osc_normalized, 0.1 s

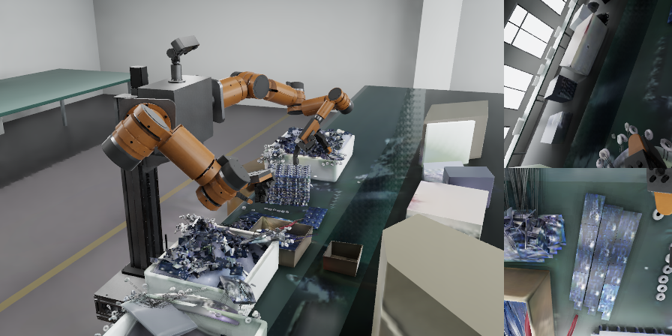R 222 114 51, 10 1 -100, -67 -74 -7, 24, tips -96 -80 143, -87 -102 144, -62 -117 143, -37 -90 42, -19 -109 35. L 428 511 160, 77 0 -64, -31 -88 -37, 151, tips -95 46 167, -183 208 115, -160 232 111, -37 90 43, -18 109 35. Camera 855 -1678 901, -32 88 -34, 94 34 0

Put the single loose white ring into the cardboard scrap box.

[-0.037, 0.000, -0.042, -0.009, 0.002, 0.010, 0.70, 0.000, 0.000, 0.000, 0.000, 0.000, 0.000, 0.000, 0.000, 0.000, 0.000, 0.000, 0.000, 0.000, 0.000, 0.000, 0.000, 0.000, 0.000, 0.000, 0.000, 0.000, -1.00, 0.000, 0.000, 0.000, 0.000, 0.000, 0.000, 0.000, 0.000, 0.000, 0.000, 0.000, 0.000, 0.000, 0.000, 0.000]
